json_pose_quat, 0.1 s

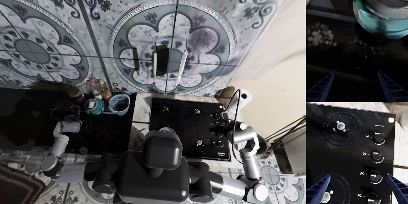R 357 -410 245, 57 9 -82, 17 -99 0, 103. L 361 574 73, 49 11 -87, 21 -98 0, 85. Camera -98 5 1267, 51 3 -86, 8 -100 1
{"right": {"position": [0.357, -0.410, 0.245], "rotation": [0.024, -0.950, -0.079, -0.302], "gripper": 0.103}, "left": {"position": [0.361, 0.574, 0.073], "rotation": [0.029, -0.961, -0.103, -0.256], "gripper": 0.085}}

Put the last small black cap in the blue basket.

{"right": {"rotation": [0.024, -0.950, -0.080, -0.302]}, "left": {"position": [0.362, 0.574, 0.074], "rotation": [0.028, -0.960, -0.104, -0.258], "gripper": 0.086}}
